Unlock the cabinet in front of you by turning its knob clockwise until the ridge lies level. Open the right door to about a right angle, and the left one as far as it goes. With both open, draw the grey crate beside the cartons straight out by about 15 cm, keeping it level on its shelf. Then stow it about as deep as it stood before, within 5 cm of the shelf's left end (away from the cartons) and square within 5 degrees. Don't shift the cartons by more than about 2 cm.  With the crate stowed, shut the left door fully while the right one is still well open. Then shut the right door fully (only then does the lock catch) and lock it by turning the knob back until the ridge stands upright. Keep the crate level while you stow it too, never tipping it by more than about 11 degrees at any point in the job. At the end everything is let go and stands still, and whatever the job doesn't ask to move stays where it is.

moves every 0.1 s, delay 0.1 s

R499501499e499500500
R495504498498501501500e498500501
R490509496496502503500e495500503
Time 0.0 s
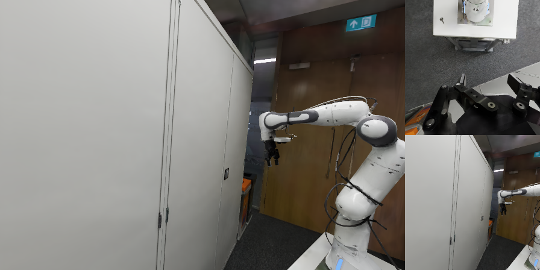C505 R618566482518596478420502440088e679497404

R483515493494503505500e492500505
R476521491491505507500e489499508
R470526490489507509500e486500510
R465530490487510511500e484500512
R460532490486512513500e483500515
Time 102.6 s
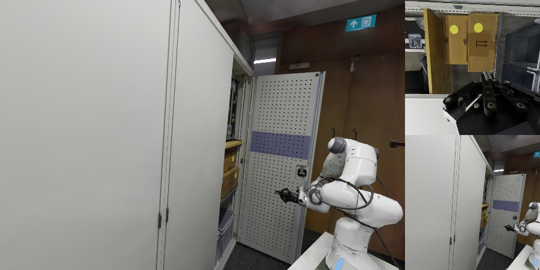C505 R664636557426502567503600501000e715527460

R547489499499503504500
R547489499499503504500
R547490499499503504500
R547490499499503504500
R546491500499502504500
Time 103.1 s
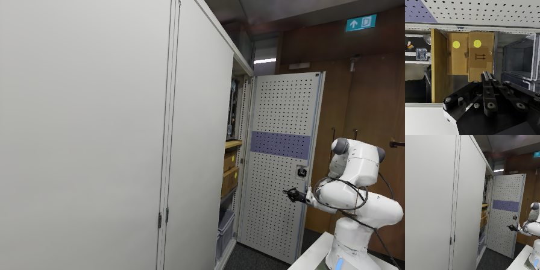C505 R683635560433502574503600501000e719527457

R545492500499502504500
R545493500499503505500
R545495501499503505500
R545496501500503505500
R546497502500503505500
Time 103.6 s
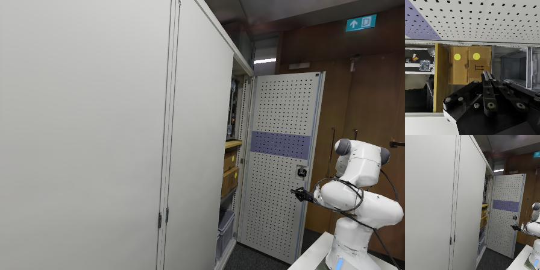C505 R701634564439503580504600500000e722528455

R546497502500503505500
R546497502500503505500
R546497502500503505500
R546497503500503505500
R546497503500504505500
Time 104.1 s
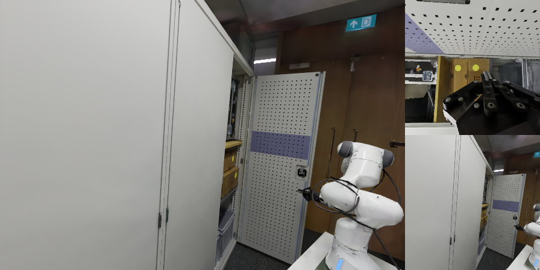C505 R720634567447502585504600500000e726531454

R546498504500504505500e518514493
R547498504500504505500e518515494
R547499505500505505500
R548501505499505504500
R548502506499505504500
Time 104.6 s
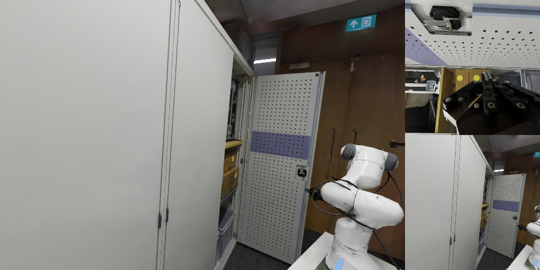C505 R737633571454501589503600501000e730535453

R548502507499505504500
R545502511499505504500
R540503513499505504500
R534503513499504504500
R528503511499503504500
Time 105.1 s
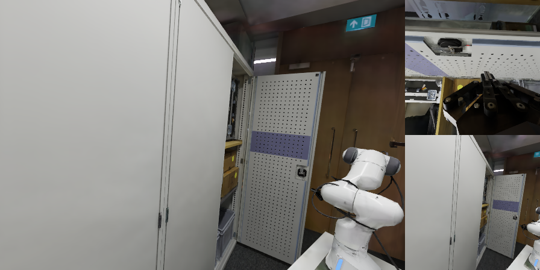C505 R754632575461500592503600501000e734539453

R523503509498503504500
R517503505498502504500
R513503504498501504500
R510503504498501503500
R510503504498501503500
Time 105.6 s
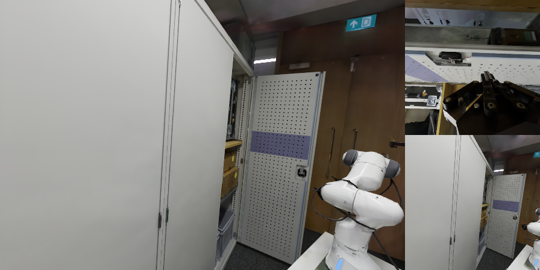C505 R761633578464500593503600501000e735543454

R509502504498501503500
R509502504498501504500
R509502504498501504500
R507503502498500504500
R505503501498500503500
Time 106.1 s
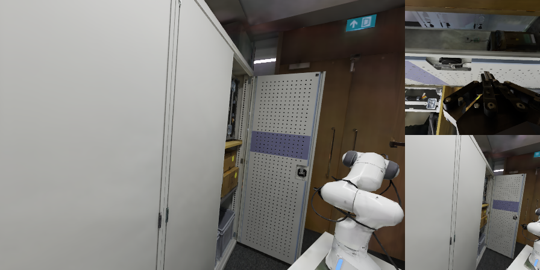C505 R764633581466500594502600501000e736545455

R503503499498499503500
R502503498498499503500
R501503497498499503500
R501503496498499503500
R501502496498499503500
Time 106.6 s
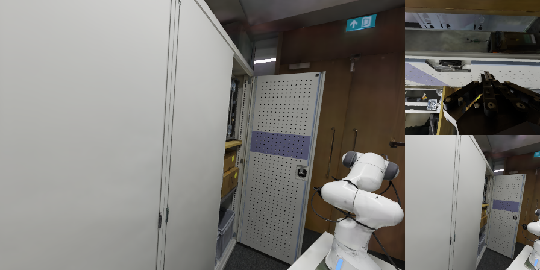C505 R764633582466499594501600501000e736546455

R500502497
R499501498
R498500498
R498500499
R498500499
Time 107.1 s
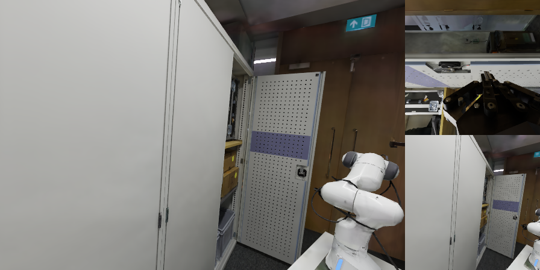C505 R765633581467500594499600500000e736546455

R498499499
hold
hold
hold
R508499512501501500500
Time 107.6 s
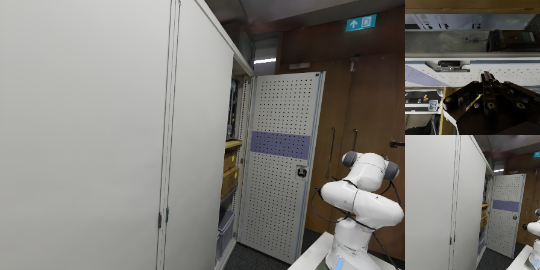C505 R765634581466500594499600499000e736546455

R516499524
R523500535501503500500
R527503543500503500500
R529506547500504499500
R530507547500504500500
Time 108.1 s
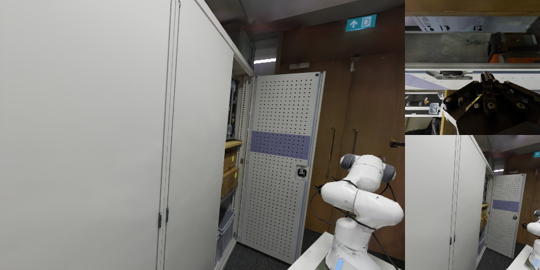C505 R770631589467499594499600500000e736551458

R520507549500504500500
R510508551500504500500
R505508539500503500500
R495507538500503500500
R489505536500503500500
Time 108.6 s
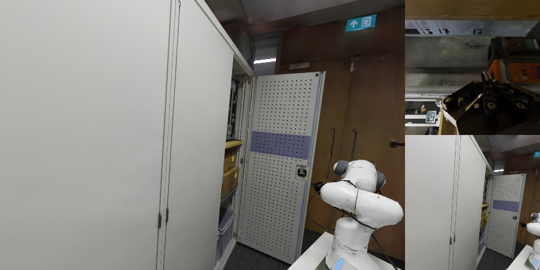C505 R772632605468500595500600500000e733563466

R493504528500504500500
R496502515500504501500
R501501502500504501500
R499501493501504502500
R496501488501504502500
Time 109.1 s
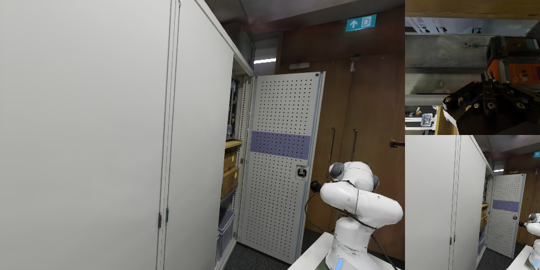C505 R769633611468501595501600499000e731567469

R493500482501503502500
R490498477501503501500
R486495473
R483492469502501500500
R477491461502499500500
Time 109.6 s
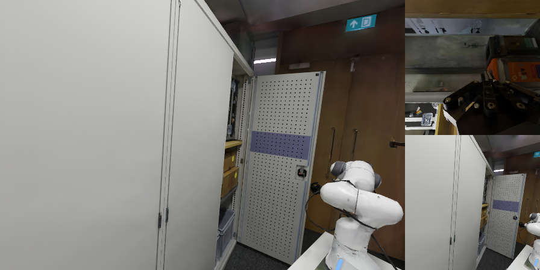C505 R767636608468502595500600498000e732564468

R471491455502498500500
R473491459502498500500
R469491457501496500500
R465491456501495500500
R464491456501493499500
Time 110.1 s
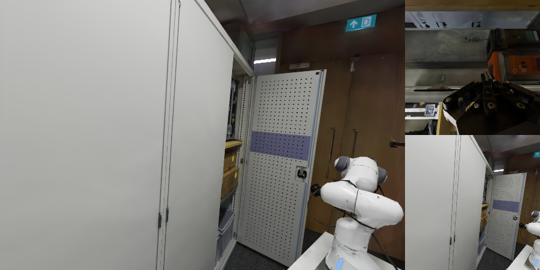C505 R759636597464500593499600499000e733555463

R460491454501492499500
R457491453501490499500
R455491453501490499500
R453491452501489498500
R453491453501490498500
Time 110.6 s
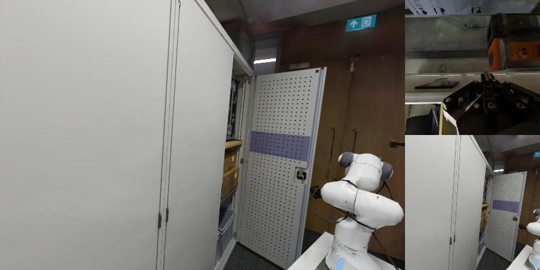C505 R748636584453500588498600499000e734547459

R453491453501490498500e497469480
R452490454502489498500e497471481
R452490455502489498500
R453490456502489499500
R453490459502488499500
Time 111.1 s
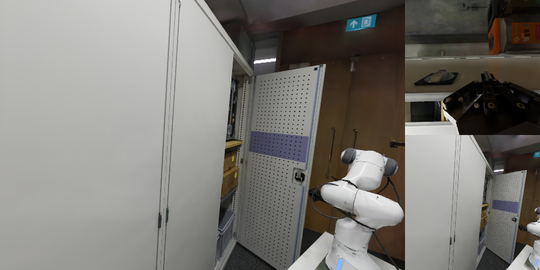C505 R734636571441501580498600498000e733541455

R452490461503487498500
R453489463503487498500
R451489465503486498500
R450489465503486498500
R450489467503485498500
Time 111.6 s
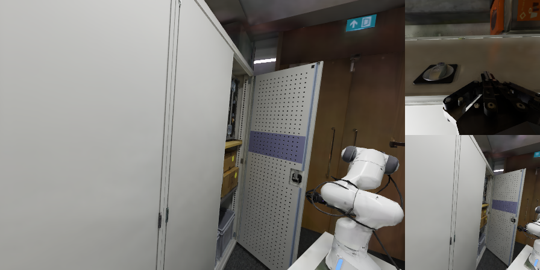C505 R718636559427500569498600498000e732537453

R450490468503485498500
R450490469503485498500
R450490469503485498500
R449490471503486499500
R449490472503486499500
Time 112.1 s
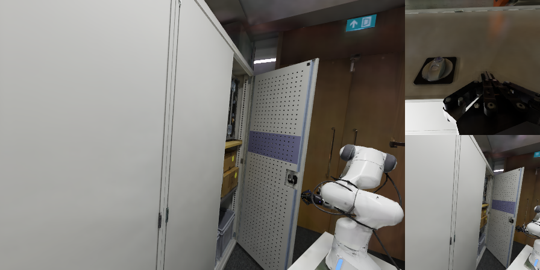C505 R701636549415500552498600497000e729535454

R449490473504487499500
R448490476504488498500
R448490478504490498500
R447490479504490498500
R447491479504491498500
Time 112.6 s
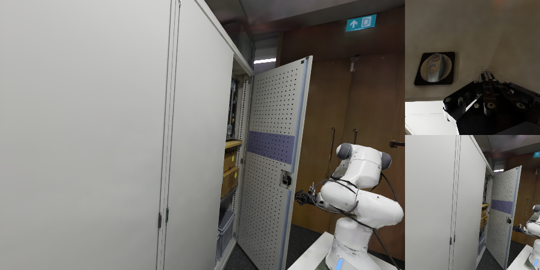C505 R684635543407499538498600496000e726534457

R447491479504491498500
R448492479504491498500
R448494481504492497500
R448495482504493497500
R448495484504494496500
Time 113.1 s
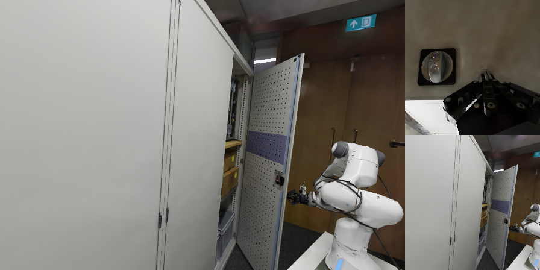C505 R666634538403497525496600497000e721532460

R448495487504497496500
R448494490503499496500
R448493493503502497500
R448493496503505497500
R448493498503506497500
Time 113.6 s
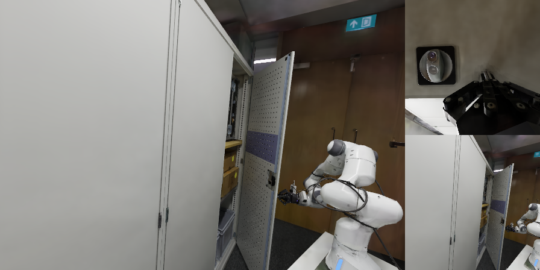C505 R647634535402498519497600497000e716531463

R449493499503507497500
R449493499503507496500
R450493500503507496500
R450493499503507496500
R451493499503507496500
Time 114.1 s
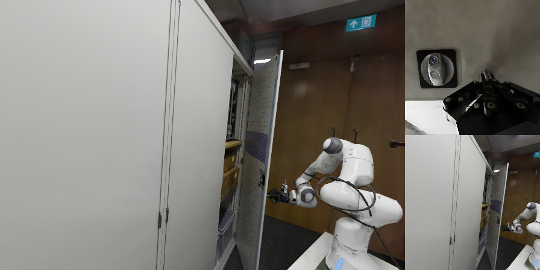C505 R628633536403497523497600497000e710529465

R451493499503507496500
R451494499503507496500
R452494501503507496500
R452494503503507497500
R453495505503508497500
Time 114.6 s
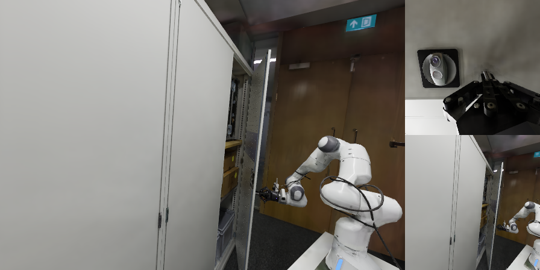C505 R610631537404498529497600498000e703528468

R454496508502508497500
R454497512502508497500
R455498515502508497500
R454499519502509498500
R453499521502509498500e486515515
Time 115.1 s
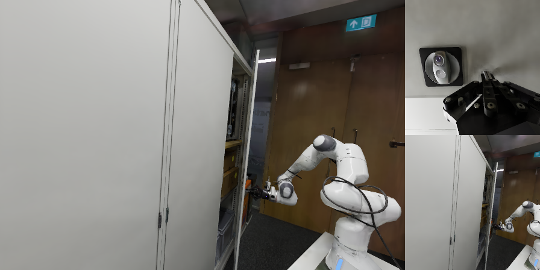C505 R593629541406499535498600498000e695528471

R453500522502509498500
R453500523502509499500
R453500524502509499500
R454500524501509499500
R458501522501508498500
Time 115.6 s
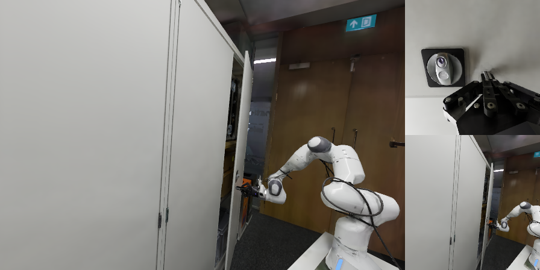C505 R576628547409499542498600499000e689532476

R463501520501508498500
R475501515501506498500
R481502514501506498500
R485503513501506498500
R489503511501506498500
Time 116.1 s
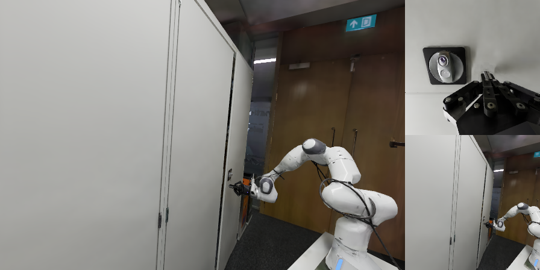C505 R564627553412498547498600499000e682537479

R489503509500505497500
R489503508500504497500
R491502506500504497500
R491501505501504498500
R492501505501503498500
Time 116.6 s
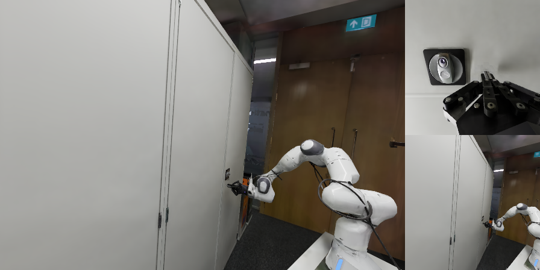C505 R561628555413498549498600499000e680539481

R492502505500503498500
R493502506500503497500
R493502505500503497500
R492501505500503497500
R493501505500503498500
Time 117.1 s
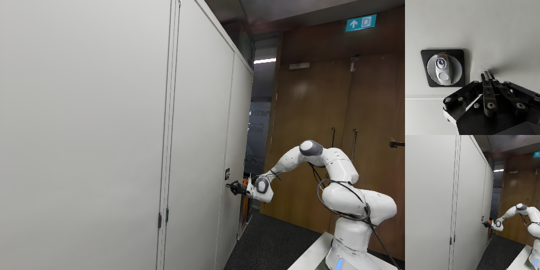C505 R559628556413498549498600499000e679540481

R493501504500503498500
R495501503500503498500
R496502503500503497500
R497501502500503497500
R498501502501502497500
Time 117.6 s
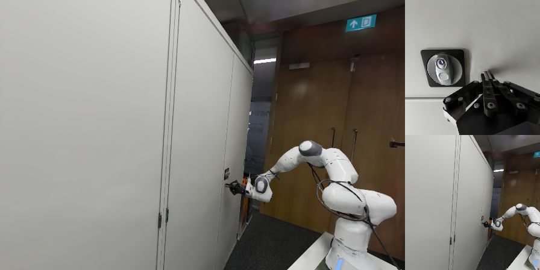C505 R558628557413498550498600499000e678540482

R498500501
R498499501
R498499501
R498499500
R498498500
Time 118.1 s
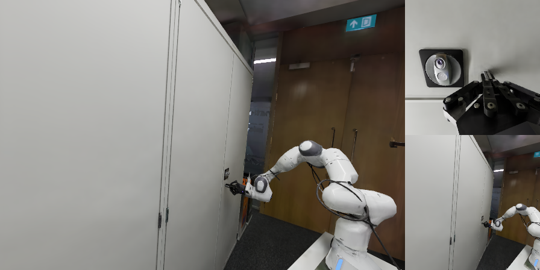C505 R558629557414500551500600500000e678540481

R510494494
R523489488
R534485483
R538468482499501500522
R537452483500500500522
R527437486500499500540
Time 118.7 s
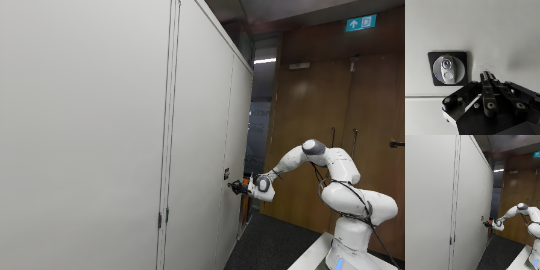C505 R563625556415500552499600499008e682537479

R518431488499499500533
R506448491498498499523
R499467493497498498514
R498485494497499498500
R497496497497499499500
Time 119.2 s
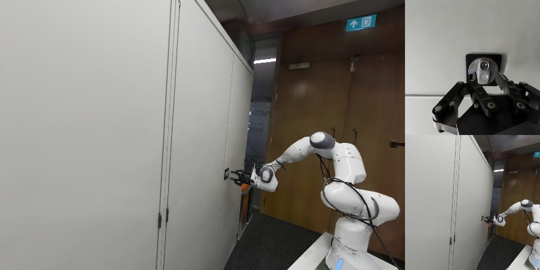C505 R565606557414498552498600501046e685525471

R496500499
R496501502
R497501504
R497501505
R497502505
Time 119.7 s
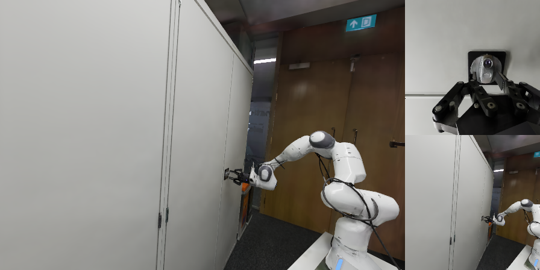C505 R563605556414499551499600500046e683524470

R496503505
R496503506
R497503505
R499503505
R501503504
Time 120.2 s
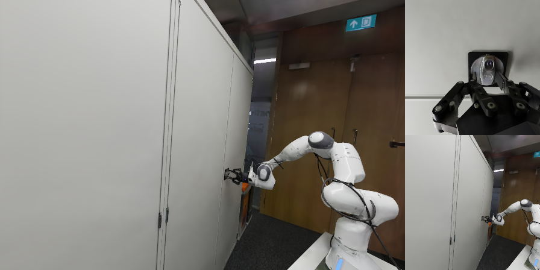C505 R561605557414499551499600500046e682525471

R502503503
R503503502
R503503502
R502502501
hold
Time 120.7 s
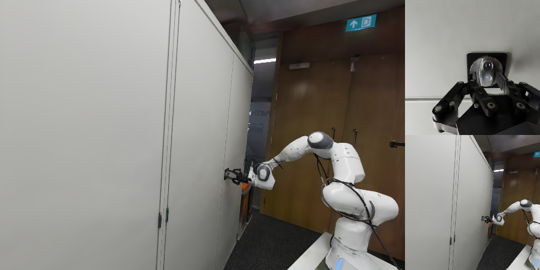C505 R561605558414499551499600499046e682525471

hold
hold
R501499499500500500460
R501499499500500499460
R501499499501500499460
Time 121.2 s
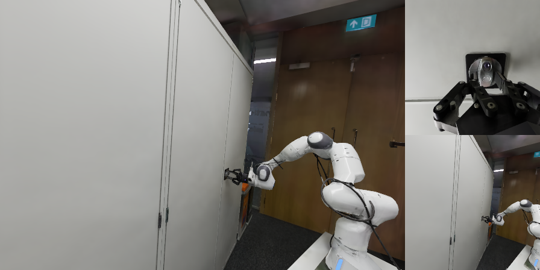C505 R561606558414500551498600498037e681526471

R501499499501500499468
R501498499501500500472
R501498499501500500472
R501498499501500500472
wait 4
R500498500503500498490
R498498501506500497490
R498498501512500493490
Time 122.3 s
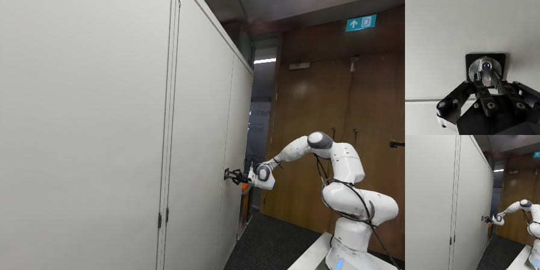C505 R561606558414500551499600499028e681525471

R498498501518500490490
R498498501529500484490
R498498501538500480490
R498498501547501475490
R498498501552500472490
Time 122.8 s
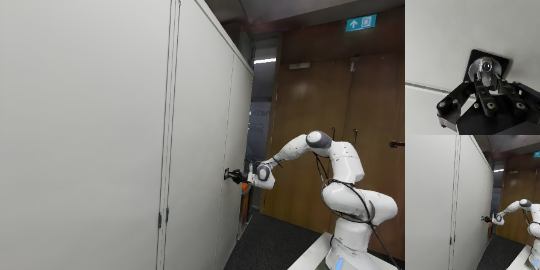C505 R561606558414501551518594528028e677523469

R498498501555500470490
R498497501557500469490
R498497501555500471490
R498497501553500473490
R498497501546499476490
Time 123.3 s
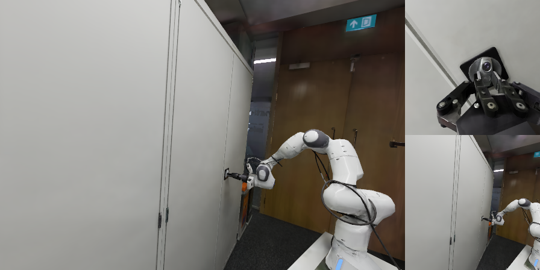C505 R561606558414502551547543577028e671520466

R497497500540499480490
R497497500527499487490
R497497500516499494490
R497497500508500499490
R497497500505500501490
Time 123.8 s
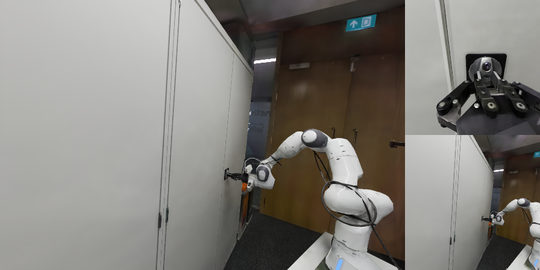C505 R561606559414503551552500586028e667518464

R497497500503500502490
R497497500503500502490
R497497500502500502490
R497497500
R499497499501500502516
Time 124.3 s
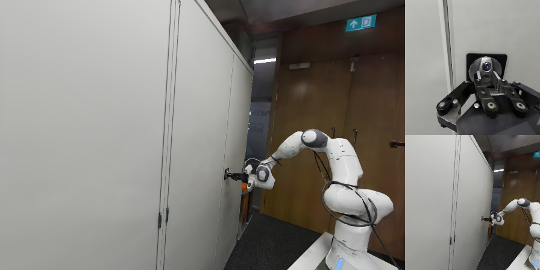C505 R561606558414502552552497586028e667518464

R501497498501500502516
R502497497500499502518
R505505496498500499511
R518511487497500497500
R531514479496500497500
